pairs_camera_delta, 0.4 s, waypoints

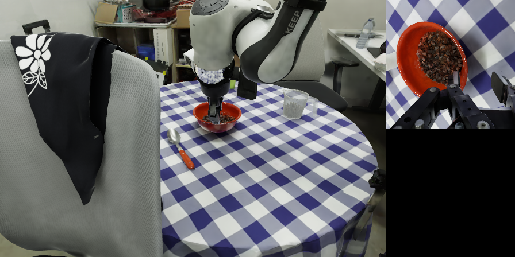R 70 -41 738, 12 55 83, -18 83 -52, 45. Camera 462, -1 -85 -53

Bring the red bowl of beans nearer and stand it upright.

position x=-3 y=+36 z=+70 rotation rx=+1.6 ry=-0.9 rz=+0.3 grip=+1
